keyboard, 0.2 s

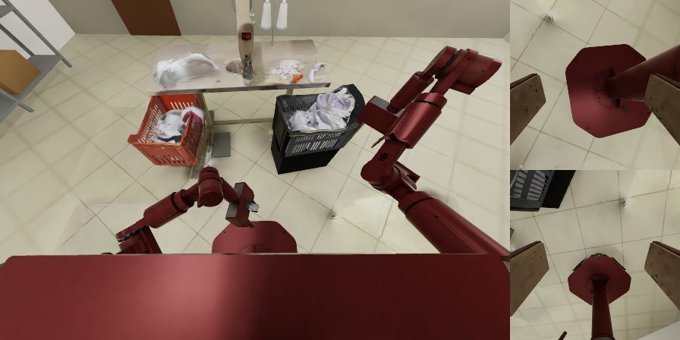R 428 505 396, -1 100 0, 70 0 -72, 74. L -2 674 134, 46 86 -23, -17 -17 -97, 74. Base. Head 0 63. Camera 703, 0 89 45, 100 0 0

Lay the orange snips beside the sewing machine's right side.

B 9 1 0.1
